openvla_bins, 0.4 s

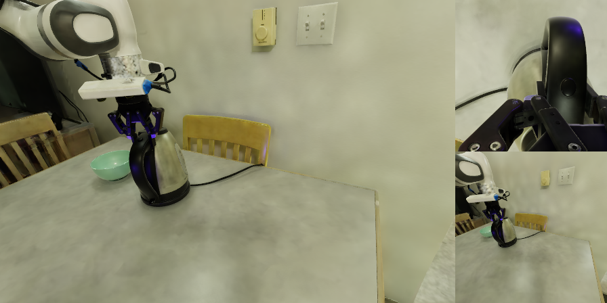R -223 -22 602, 7 89 44, -100 5 7, 42. Camera 443, -7 -89 -45

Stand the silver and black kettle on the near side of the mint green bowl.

128 125 126 128 128 128 3
